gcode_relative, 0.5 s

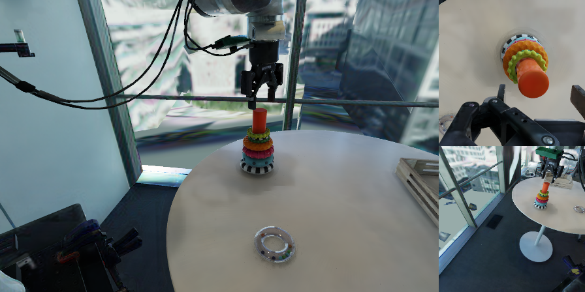R 685 8 210, 1 -1 -100, 100 8 1, 78. Camera 204 -418 428, 53 70 -48, 78 -62 -3

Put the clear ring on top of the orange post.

G91 G1 X-34.0 Y-48.2 Z0.2 A-0.1 B0.1 C0.0 S43.3
